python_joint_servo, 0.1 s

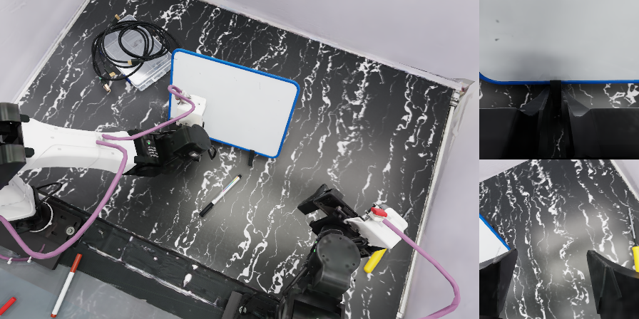R joints 6 34 27 -14 16 21, 265 -313 193, 92 -20 -33, -28 -93 -23, 88. L joints -48 109 57 -5 -37 -41, 327 55 23, 74 6 -67, 8 -100 0, 13. Camera 84 -164 822, 28 11 -95, 39 -92 1
right.servo_j([0.108, 0.589, 0.467, -0.251, 0.285, 0.374])
right.gripper.move(0.088)
left.servo_j([-0.838, 1.894, 0.995, -0.085, -0.637, -0.707])
left.gripper.move(0.013)

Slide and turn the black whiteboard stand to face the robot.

left.servo_j([-0.914, 1.951, 1.112, -0.349, -0.783, -1.013])
left.gripper.move(0.000)
